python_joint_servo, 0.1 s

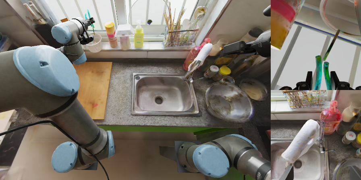R joints -73 -54 -110 -77 83 15, 376 -369 609, 52 1 -85, 0 -100 -1, 88. L joints -72 -110 -106 11 68 -192, 766 314 490, 91 -9 -42, -6 94 -34, 32. Camera 51 -1 941, 44 2 -90, 2 -100 -2
right.servo_j([-1.267, -0.936, -1.922, -1.346, 1.443, 0.264])
right.gripper.move(0.088)
left.servo_j([-1.260, -1.922, -1.851, 0.200, 1.193, -3.357])
left.gripper.move(0.032)

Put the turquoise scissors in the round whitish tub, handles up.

left.servo_j([-1.260, -1.931, -1.857, 0.214, 1.193, -3.357])
left.gripper.move(0.000)
